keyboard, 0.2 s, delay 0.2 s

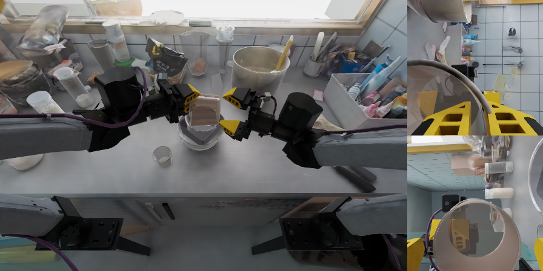R 67 340 356, -89 2 45, 1 100 -3, 92. L -18 294 364, 87 8 49, 8 -100 2, 8. Camera 568, 1 79 61, 100 -1 0

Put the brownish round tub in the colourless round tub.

R> d23 r2 q1 l4 L> d7 r4 w3 i3 e3 j6 x6
